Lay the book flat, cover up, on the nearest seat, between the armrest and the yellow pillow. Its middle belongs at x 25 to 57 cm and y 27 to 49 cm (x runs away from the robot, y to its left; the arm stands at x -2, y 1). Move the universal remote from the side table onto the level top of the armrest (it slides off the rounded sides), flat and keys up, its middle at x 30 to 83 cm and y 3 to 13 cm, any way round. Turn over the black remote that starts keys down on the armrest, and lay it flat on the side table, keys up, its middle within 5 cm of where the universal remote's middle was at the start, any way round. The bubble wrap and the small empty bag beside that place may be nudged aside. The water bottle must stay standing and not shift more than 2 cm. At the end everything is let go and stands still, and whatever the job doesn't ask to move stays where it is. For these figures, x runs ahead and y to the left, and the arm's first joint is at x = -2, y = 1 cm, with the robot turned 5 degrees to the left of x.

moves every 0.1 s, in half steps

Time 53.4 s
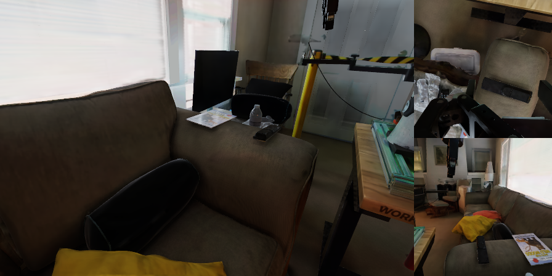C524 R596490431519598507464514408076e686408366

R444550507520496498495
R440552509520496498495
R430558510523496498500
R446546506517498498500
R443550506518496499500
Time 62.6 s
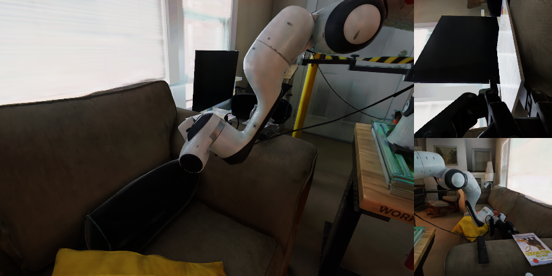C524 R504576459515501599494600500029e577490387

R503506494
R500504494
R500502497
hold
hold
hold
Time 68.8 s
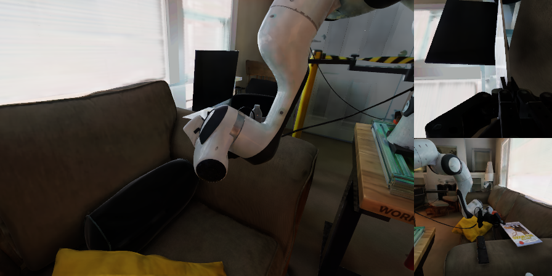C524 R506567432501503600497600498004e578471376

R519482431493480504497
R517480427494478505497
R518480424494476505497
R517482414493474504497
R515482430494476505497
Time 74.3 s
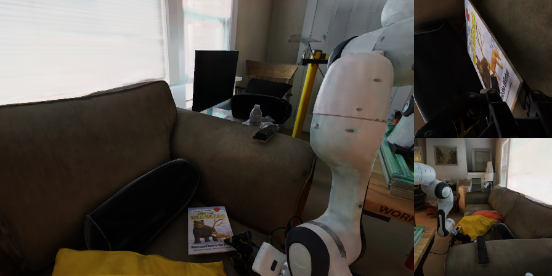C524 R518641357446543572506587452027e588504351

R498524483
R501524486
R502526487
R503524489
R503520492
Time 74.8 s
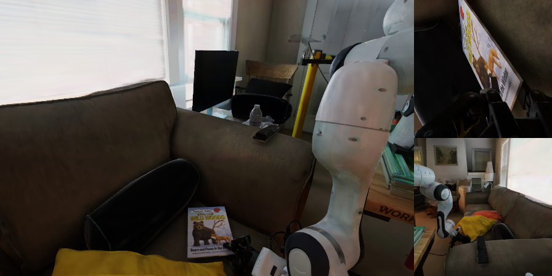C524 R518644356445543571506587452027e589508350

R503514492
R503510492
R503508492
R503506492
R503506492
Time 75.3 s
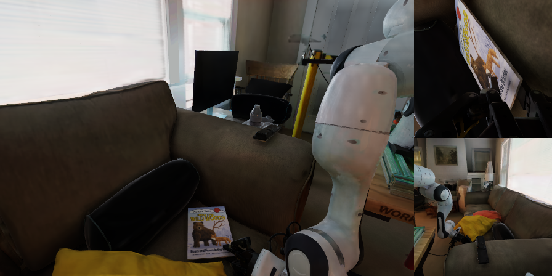C524 R518645356445544571506587451027e590509350

R503504494
hold
hold
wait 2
R507498493
R513498485
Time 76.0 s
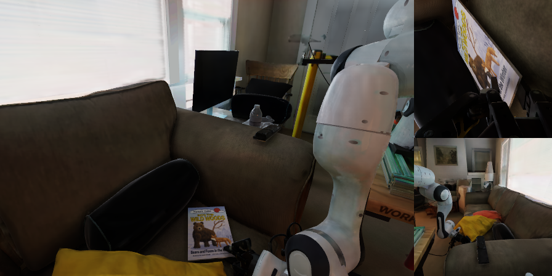C524 R518645355445545571507587451027e590509350

R525494471
R534490461
R536474459
R537456463
R528412480e486404475
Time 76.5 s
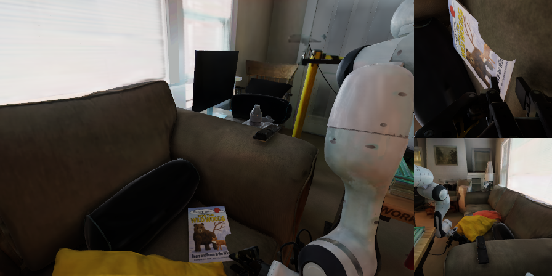C524 R522644348445545570508587451027e591506346

R517370495e475360482
R511334512
R509358519
R516352532500502500500
R527356551502506485500
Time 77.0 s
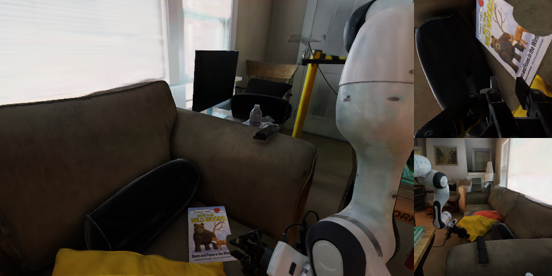C524 R521624346445545571508587451027e588487345

R535350568501510472500
R540362580502510458508
R542376581502510449508
R544400581501510445510
R547420579501510445500
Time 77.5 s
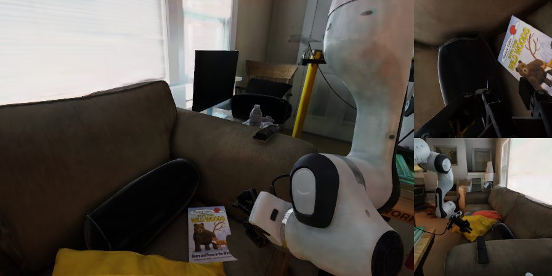C524 R524605359464554576526584453037e585465355

R548436573501510445508
R546444569501508445500
R544446566501508445507
R541446566501508445500
R539442567504508445508
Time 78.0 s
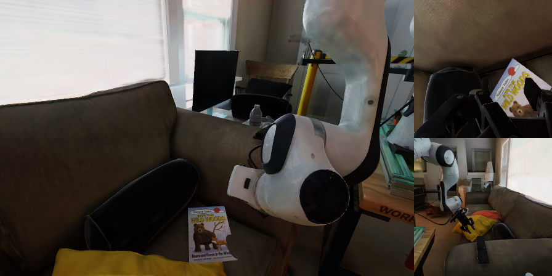C524 R529598373490561579550571451047e584457366

R539438570505510446500
R536438570507510445507
R532440568507510445500
R528440566505510446507
R527442565505510446500
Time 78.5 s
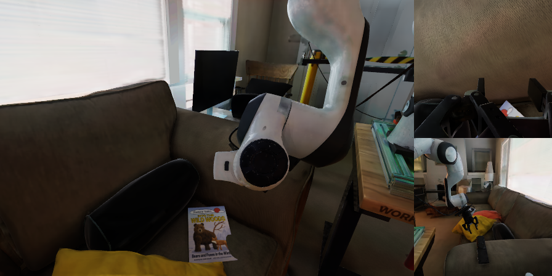C524 R535589386516557581569552449057e583455373

R527444565505510446507
R527446565507512445500
R528450564507512445508
R525456563507512445500
R525460563507512448508
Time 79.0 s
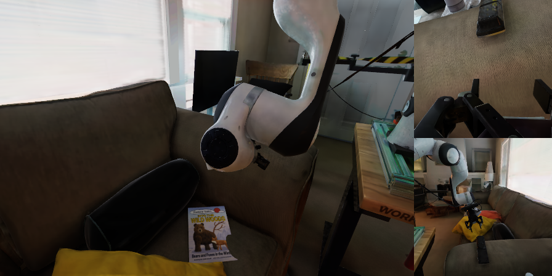C524 R540580398539544581579529446067e581457378

R521462562507512451500
R518470549506510462500
R514472542506510468500
R513474535506508471500
R510474532505508473500
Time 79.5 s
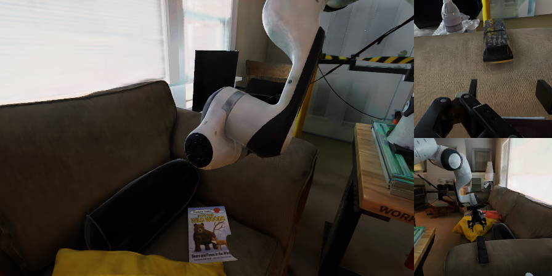C524 R543576406551532579581511443071e579463380

R509476527507508478500
R507478526507508480500
R506482519505506487500
R506482519505504487505
R506480519505504487505
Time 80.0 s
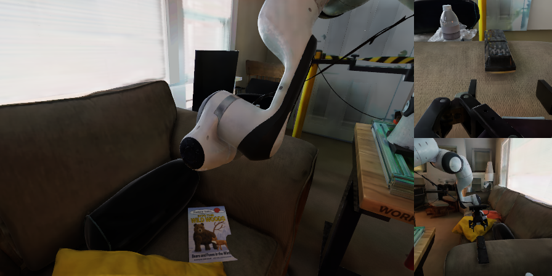C524 R544574410556526579581503441075e579467380

R507476523506506486500
R506478522505506487500
R505482517505504490500
R505486512505504493500
R504486507504504496500
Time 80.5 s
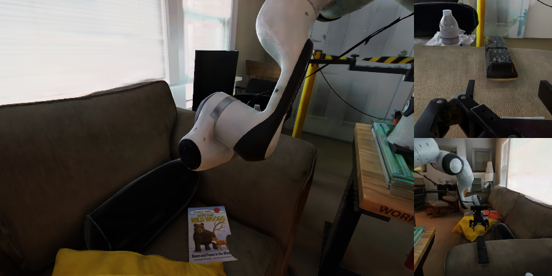C524 R544573412558523578580499441077e578469380

R504486507506504497500
R504486507504504499500
R503488506
R501494504
R501496501
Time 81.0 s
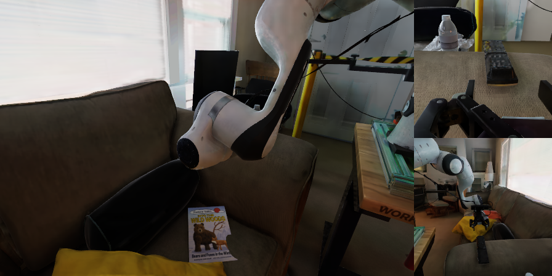C524 R544571413560521578579500439077e578469381

hold
hold
hold
hold
hold
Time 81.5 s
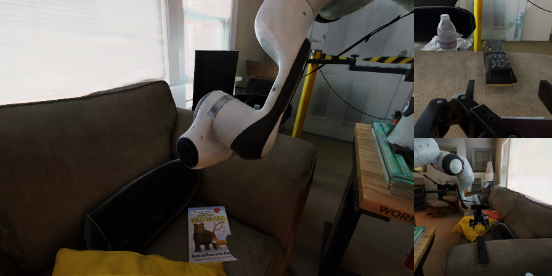C524 R544571412560521577579499439077e578469381

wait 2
R513512518509498495500
R528524531516496491500
R540534547520494487500
R548540559523494487500
R544532560517494489500
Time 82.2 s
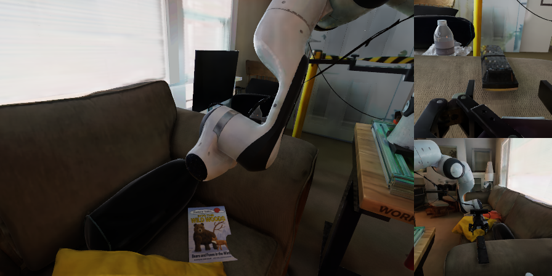C524 R551576418561511579579499439077e578474382

R537518555513494494500
R528504548507496499500
R522496545
R513494535
R507494526500494503500
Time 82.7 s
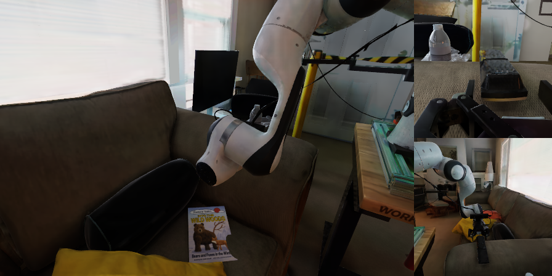C524 R556579425561506579579499438077e577477385

R502494517500494503500
R499492511498494504500
R497492508498494504500
R497492508498494504500
R498492510500494503500
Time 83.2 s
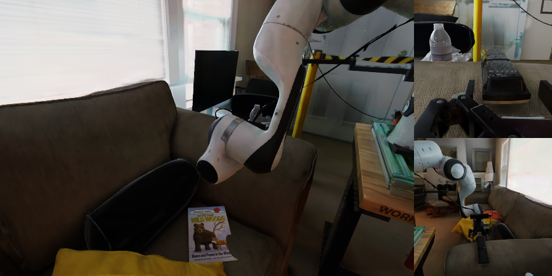C524 R556578426561507579579500439077e577475385

R498492507
R500496503
hold
hold
R499502499500500500493
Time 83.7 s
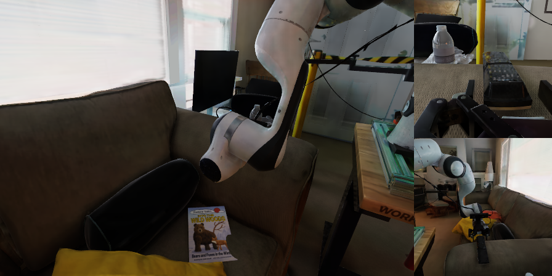C524 R556577426559507580581500441076e578473385

R497502500500500500493
R499502501500500500494
hold
hold
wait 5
R500502500500502500460
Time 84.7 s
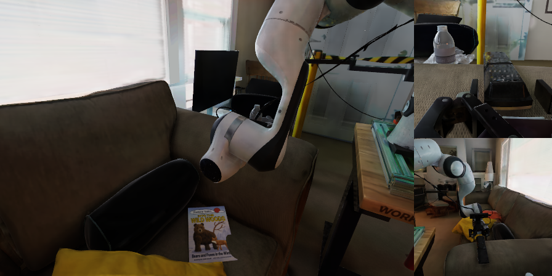C524 R556577426559507581581500441068e578473385

R500502500500502500460
R500502500500502500460
R500502500500502500460
R500502500500502500460
R500502500500502500460
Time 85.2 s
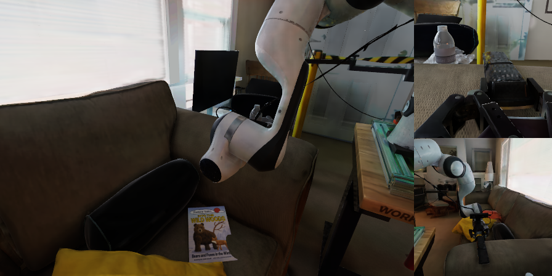C524 R556577426559507581581500441050e578473385

R500502500500502500460
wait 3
R503502497
R501488499499492499490
R501474499499484499490
R501446499499476499490
R501418499500468500490
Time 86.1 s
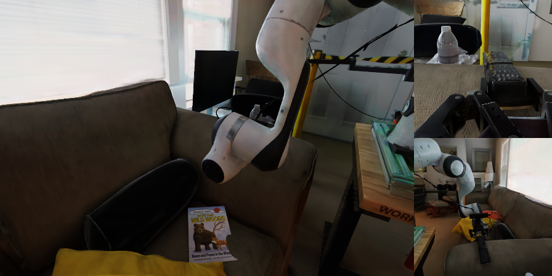C524 R556576427555506583583500445050e578471385

R501422499500474500490
R503434497499480501490
R506454500499488501490
R507470502499490501490
R506478503500492500490
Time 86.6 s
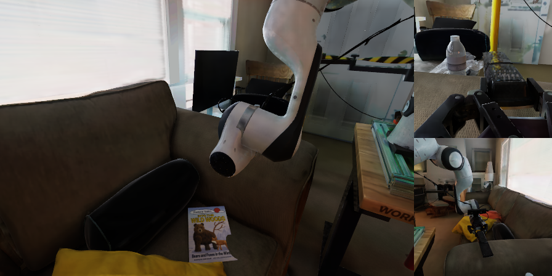C524 R555569426550507587587499450050e579463384

R504482502501492501490
R504484502501494501490
R504486499
R503492497
R501496499
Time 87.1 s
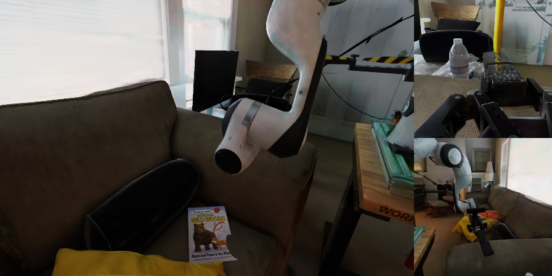C524 R556567427547507588588500453050e580460384

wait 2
R499504501
R499504501
R499504501
R499504501
R499504501
R499504501
R499504501
R499504501
R499504501
R497504500
R497504500
hold
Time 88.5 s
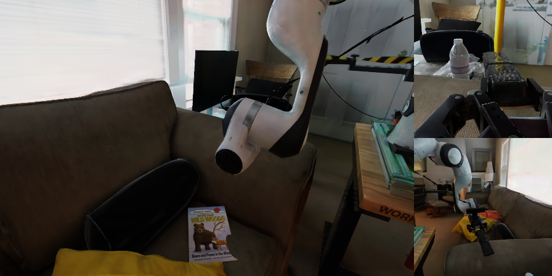C524 R556567427547507588588500453050e580460384

hold
hold
hold
hold
hold
R501496499513502523490
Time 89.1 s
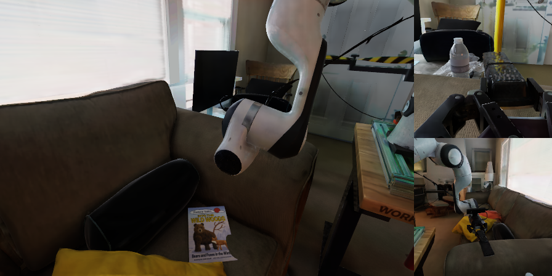C524 R556568427547507588588502453050e580460383

R501496499526504549490
R501496499546506586490
R503498497559508612490
R503498494566510629490
R507496493570512636490
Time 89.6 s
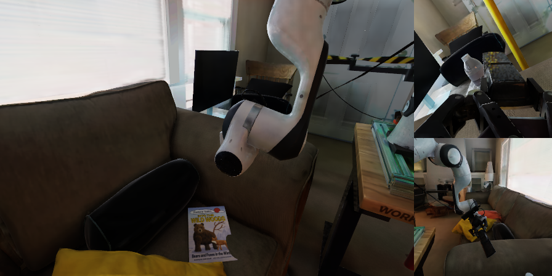C524 R555568428546506589567564461050e580461381

R510496491571512641490
R510494491569512638490
R512494492549510601490
R512494492549510604490
R513494494554512613490
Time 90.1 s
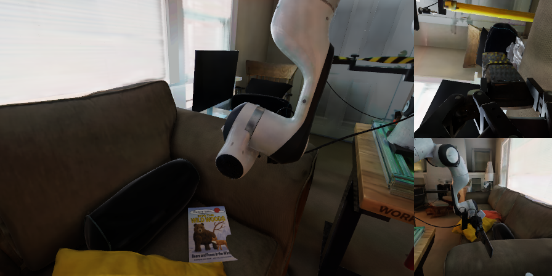C524 R554568427545505589499600495050e581461375

R514494495562514630490e513482455
R516492494566514638490e514484450
R515492492569512640490
R516492491571512641490
R519494491571512641490
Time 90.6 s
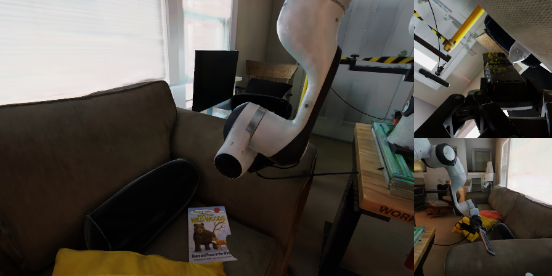C524 R553567427545506589424555535050e582461367

R519496494570514642490
R520514498549510599490
R520528498529508555490e508526452
R521538500515506522490e505538455
R518532499507504507490
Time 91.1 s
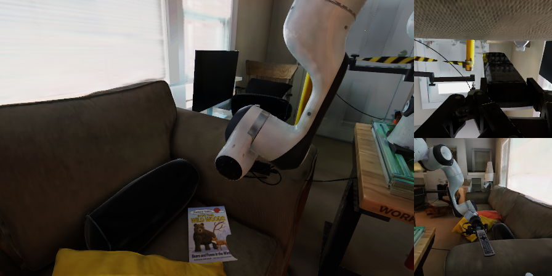C524 R555569427545505589411501545050e584463360

R513530496
R510528496e506534465
R509528498500504500490e506534465
R509524498
R507526496
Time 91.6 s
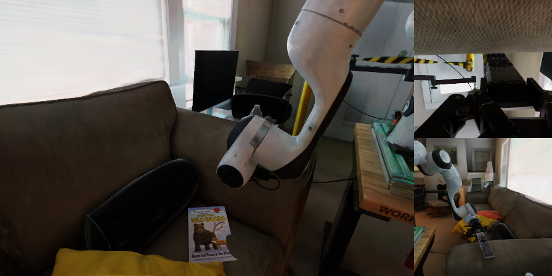C524 R555573427545504589411497545050e584468354

R510526496497504494490
R509520498497504494490e507528475
R508514500497506494490e507522478
R507508499497504494490
R507506496495504494490
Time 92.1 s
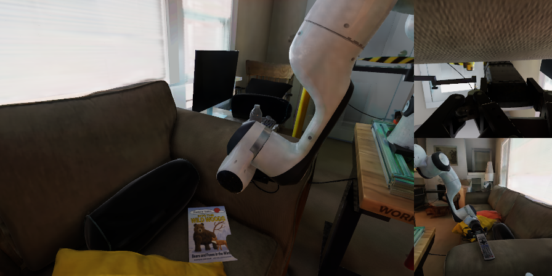C524 R555575427545502589411497545050e585472351

R509506495495504494523
R510506496495504494523
R507504499496504496523
R507506499497502497515
R504506499497502497506
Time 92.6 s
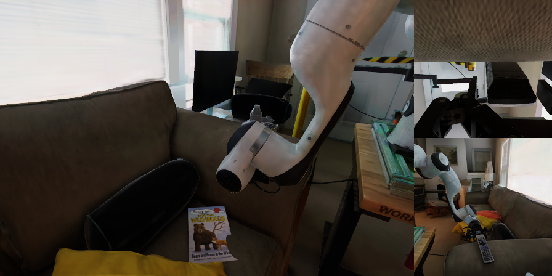C524 R556576427546503589411500546073e585472351

R503506500
R501504499
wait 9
R500486500
R500472500
R500444500
R501418499e528436472
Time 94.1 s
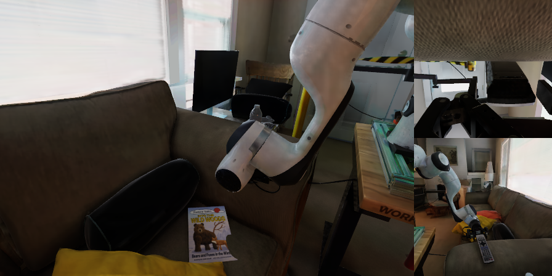C524 R555574427547503588412500547073e586471351

R500396508487502509500e536388480
R501386516475504517500
R504402534466510528500
R513416550463518534500
R521444570466526537500
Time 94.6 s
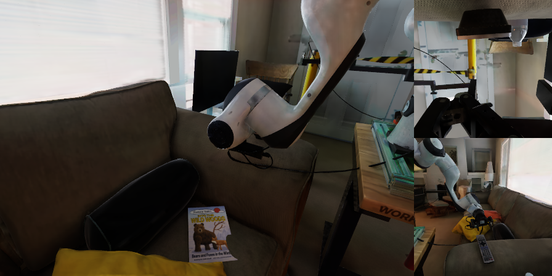C524 R551558432548519586414494550073e590454351

R526466582469532537500e517404569
R526486588473536538500e508432566
R521496589477536540500
R517500584480536537500
R515500581480536537500
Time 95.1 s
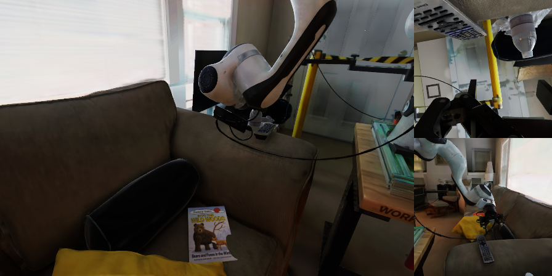C524 R552556450557543570429483569073e590444363

R512498581481536539500
R506496581480536540500e504466567
R501494581481536542500e504470567
R499492579481536539500
R498494581481536539500
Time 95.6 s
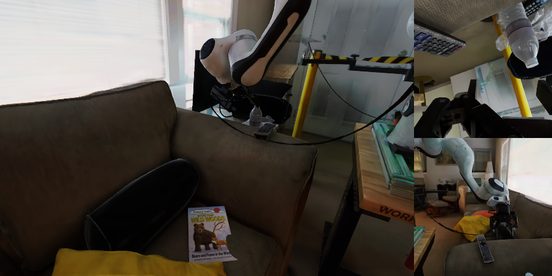C524 R553556467558563551452475584073e590440375

R498496581481536539500
R498494583480536540500
R498492583480536540500
R496492582480536540500e516482586
R494494579480536540500e517486587
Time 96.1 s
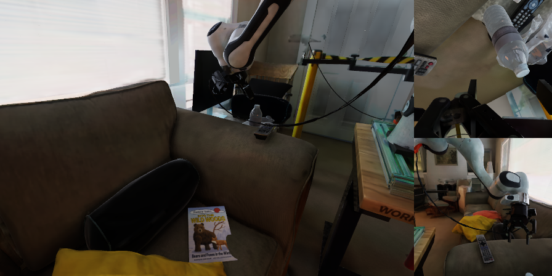C524 R553556485550581532479476595073e590439390

R492496578483536540500
R491498579483536540500
R489504580481536539500
R488510582480534540500
R486520583481534539500
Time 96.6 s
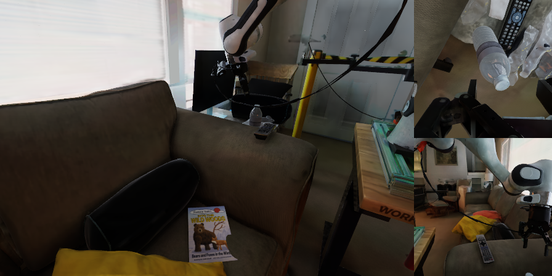C524 R552556501533593513506484598073e593439406

R486532583483532537500
R486532564487524528500
R486550559489522524500
R482564554489520521500
R482576557489520521500
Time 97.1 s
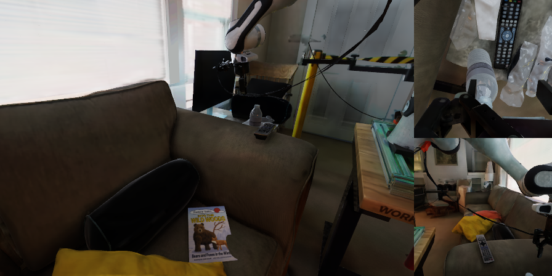C524 R551562513517599502524494597073e595444420

R483588556492516518500
R488596552494512514500
R488602546494510511500
R487578531495508507500
R485578525497504506495
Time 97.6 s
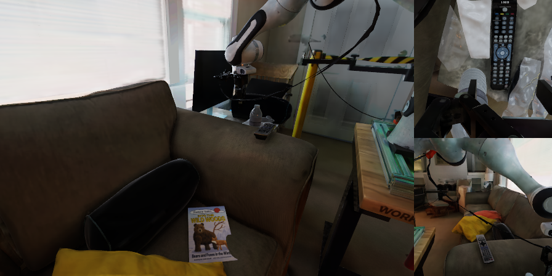C524 R551578521510599498531499595072e595457429

R485574519498504504495
R485572516
R489568515
R492556515
R494548514
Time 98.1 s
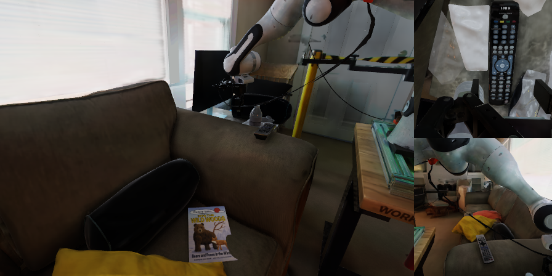C524 R549589523510599498531499595067e594466433

R495538513
R495532510
R494528508
R495528507498504504500
R495528507497504503500
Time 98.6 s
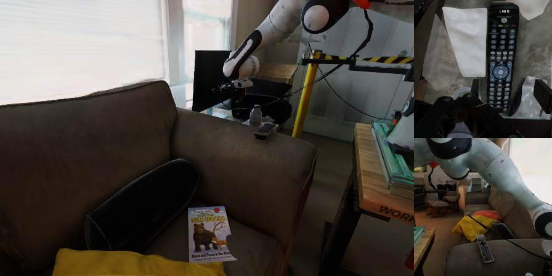C524 R549594524510600498530499595067e595471434

R497528506497506503500
R497524506497506503500
R497518503497506503500
R499512501497506503500
R497508500497506503500
